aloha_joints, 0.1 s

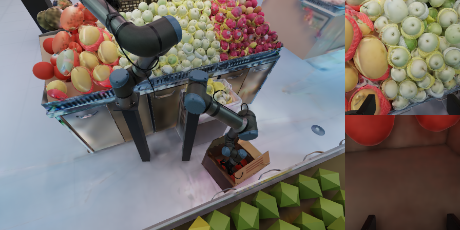R joints -191 -211 -60 -17 76 -38, -265 -564 327, -18 32 -93, -87 -49 0, 87. L joints -45 -53 -110 -86 72 41, 367 296 1469, 47 1 -88, 1 -100 0, 88. Camera -745 -70 1891, 59 -1 -80, -1 -100 0
[-0.787, -0.931, -1.917, -1.509, 1.263, 0.709, 1.00, -3.337, -3.685, -1.046, -0.300, 1.327, -0.661, 1.00]

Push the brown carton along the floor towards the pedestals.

[-0.787, -0.931, -1.917, -1.509, 1.263, 0.709, 1.00, -3.343, -3.685, -1.051, -0.295, 1.327, -0.660, 1.00]
